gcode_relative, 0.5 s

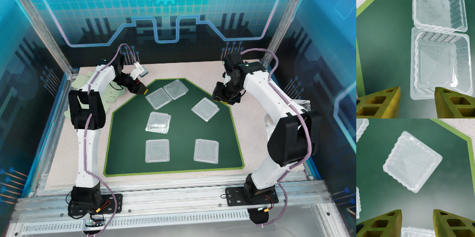R 361 -213 166, 29 17 -94, -19 -95 -23, 29. L 523 128 72, 13 -66 -74, -83 -49 29, 33. Camera -136 -6 824, 53 -3 -85, -6 -100 0

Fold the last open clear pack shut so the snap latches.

T1 G91 G1 X0.0 Y0.0 Z0.0 A0.0 B0.0 C0.0 S30.0
T2 G91 G1 X8.0 Y-23.0 Z-30.0 A0.0 B0.1 C0.0 S34.4
